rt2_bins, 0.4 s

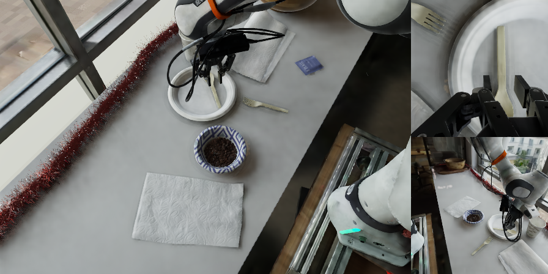R 528 -141 49, -20 17 -97, 66 75 -1, 34. Camera 247 339 750, 25 -37 -89, -84 -54 -1

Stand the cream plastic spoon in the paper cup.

0 128 128 128 128 128 128 154
